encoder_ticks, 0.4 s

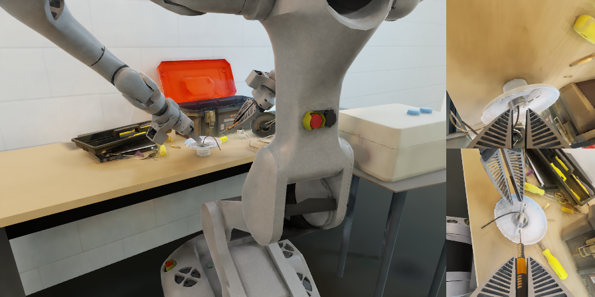R joints 39 -64 -147 -134 50 -23 6, 480 -63 125, 38 51 -77, 91 -8 40, 14. L joints -30 71 156 -125 130 -1 -5, 495 96 78, 50 -61 -62, 86 40 31, 18. Camera -496 372 406, 88 -34 -34, -36 -93 0
2496,1321,378,528,2616,1786,2114,14,1710,2858,3824,628,3532,2039,1993,18

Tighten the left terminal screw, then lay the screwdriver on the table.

2496,1321,378,528,2616,1786,2114,0,1660,2889,3829,575,3435,1958,1978,20
